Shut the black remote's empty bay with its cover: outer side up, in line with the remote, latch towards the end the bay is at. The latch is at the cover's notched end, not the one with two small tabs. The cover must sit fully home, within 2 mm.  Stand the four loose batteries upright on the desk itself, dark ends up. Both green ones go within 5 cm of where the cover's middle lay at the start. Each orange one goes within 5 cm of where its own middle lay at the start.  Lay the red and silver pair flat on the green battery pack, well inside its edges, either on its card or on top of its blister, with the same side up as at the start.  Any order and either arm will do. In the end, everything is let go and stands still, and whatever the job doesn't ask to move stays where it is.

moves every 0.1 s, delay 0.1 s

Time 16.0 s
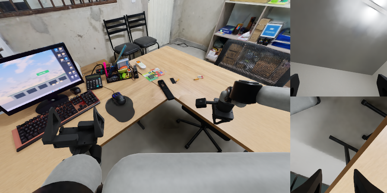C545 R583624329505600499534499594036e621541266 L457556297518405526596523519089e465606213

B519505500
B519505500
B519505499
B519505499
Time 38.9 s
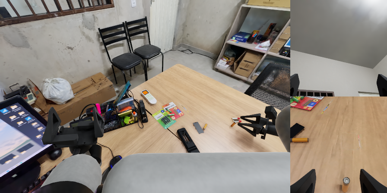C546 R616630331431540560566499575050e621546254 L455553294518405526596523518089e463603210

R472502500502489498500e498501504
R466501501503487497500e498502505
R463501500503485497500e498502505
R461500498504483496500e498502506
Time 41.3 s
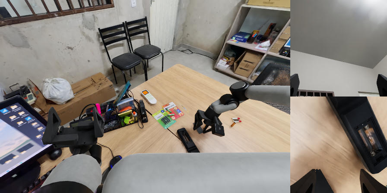C546 R565638323470592476405474516050e608539281 L455553294518405526596523518089e463603210

R505494519511480490500e490490511
R505493518509482490500e491490510
R505492517508484491500e492491509
R504492517508486492500e493492507
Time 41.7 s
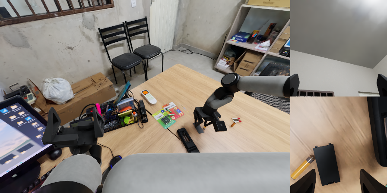C546 R569636329490598484401488488050e605536284 L455553294518405526596523518089e463603210

R502493514507488493500e494493506
R501494512505491494500e494494505
R499495509503493496500e495496505
R500497506502496498500e497497503
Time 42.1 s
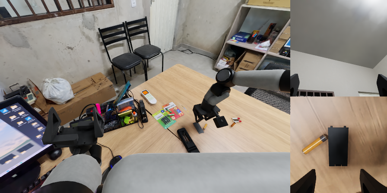C546 R570634335501600491404499474050e603533286 L455553294518405526596523518089e463603210

R499499502e499499501
hold
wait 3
R499507502
R499514502501501499500
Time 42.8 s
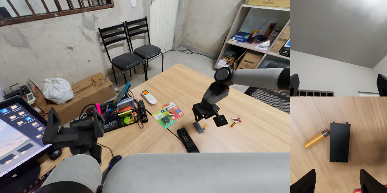C546 R571633336503600493404501471050e602534287 L455553294518405526596523518089e463603210

R497519501
R497520502500502500500
R498519502
R497515503501502500500
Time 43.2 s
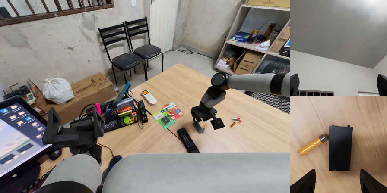C546 R570640336504600492404501472050e601537288 L455553294518405526596523518089e463603210

R496511503
R498509503
R499508502
R498508501
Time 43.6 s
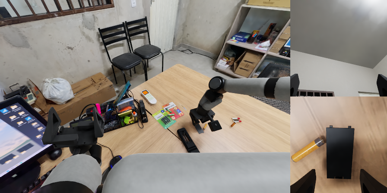C546 R570645336504600493404502473050e600540289 L455553294518405526596523518089e463603210

R497506501
R498505502
R498504503
R498504503
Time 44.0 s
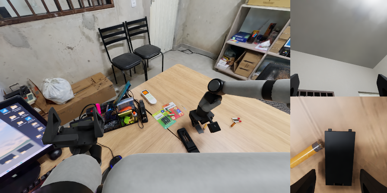C546 R570647336504600493404502473050e599542290 L455553294518405526596523518089e463603210

R498503501
R498501501500501501474
R498500502500501501474
R498500502500501501485
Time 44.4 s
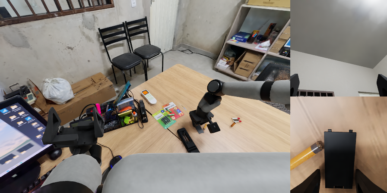C546 R570648336504600493404502473035e599543290 L455553294518405526596523518089e463603210

R497499501500501501494
R498500500500501501494
R499500501500500500494
R499500501500500500504
R499499500
hold
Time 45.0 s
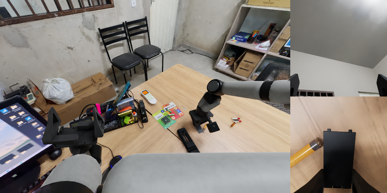C546 R570648337504600493404502474031e599543290 L455553294518405526596523518089e463603210

hold
R500497499
R500494499
R501490500
R501487501
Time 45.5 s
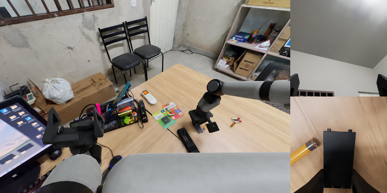C546 R568648336502600492403500474031e599543290 L455553294518405526596523518089e463603210

R494480497502498499500
R485475490504497499500
R476477485504496500500
R476481486504496500500
